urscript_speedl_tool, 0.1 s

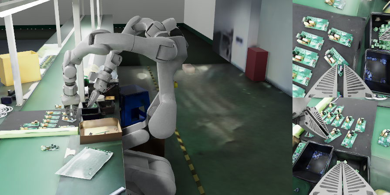R -356 751 1902, -46 84 -30, -47 6 88, 0. L -442 774 1773, -9 96 25, 93 -1 36, 16. Base. Camera 802, 0 34 94, 100 0 0

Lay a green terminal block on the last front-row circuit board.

speedl(in_tool([0.000, 0.000, 0.000, 0.00, 0.00, 0.00]), a=5) # right
rq_move(255) # right
speedl(in_tool([0.000, 0.006, -0.008, 0.00, 0.00, 0.00]), a=5) # left
rq_move(209) # left
set_base([0.000, 0.000, 0.00])
